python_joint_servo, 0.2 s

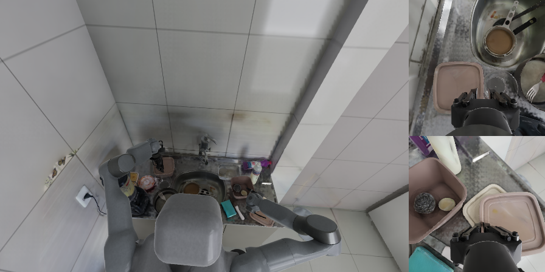R joints 61 20 -127 114 147 2 49, 423 -415 172, 32 -21 -92, -54 -84 0, 9. L joints -53 -69 129 -61 -72 14 54, 605 264 266, 3 -13 -99, -97 -23 0, 30. Camera -97 -69 1400, 69 3 -72, 7 -100 3
right.servo_j([1.065, 0.349, -2.224, 1.983, 2.564, 0.037, 0.864])
right.gripper.move(0.009)
left.servo_j([-0.926, -1.207, 2.247, -1.067, -1.261, 0.244, 0.942])
left.gripper.move(0.030)

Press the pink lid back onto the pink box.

right.servo_j([1.095, 0.317, -2.212, 1.998, 2.557, 0.006, 0.898])
right.gripper.move(0.000)
